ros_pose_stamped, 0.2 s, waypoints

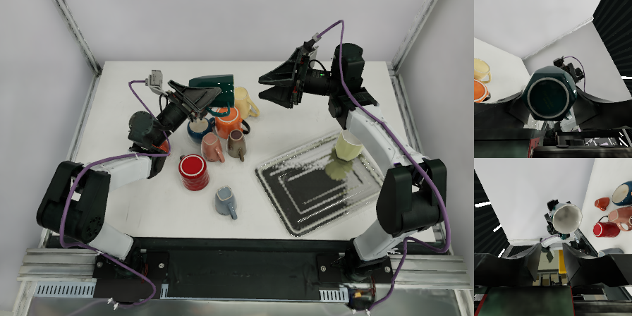R 354 -51 342, 25 97 -5, 1 -6 -100, 50. L 369 75 293, 70 -66 27, -44 -11 89, 80. Camera -182 -6 940, 49 3 -87, 2 -100 -2
right_pose: {position: {x: 0.3540, y: -0.0513, z: 0.3424}, orientation: {x: -0.721, y: 0.083, z: -0.096, w: 0.681}}
right_gripper: {position: 0.0502}
left_pose: {position: {x: 0.3694, y: 0.0753, z: 0.2930}, orientation: {x: 0.593, y: 0.126, z: 0.449, w: 0.657}}
left_gripper: {position: 0.0802}

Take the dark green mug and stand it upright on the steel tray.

right_pose: {position: {x: 0.3589, y: -0.0408, z: 0.3406}, orientation: {x: -0.708, y: 0.087, z: -0.074, w: 0.697}}
right_gripper: {position: 0.0499}
left_pose: {position: {x: 0.3553, y: 0.0742, z: 0.3028}, orientation: {x: 0.562, y: 0.119, z: 0.440, w: 0.690}}
left_gripper: {position: 0.0385}
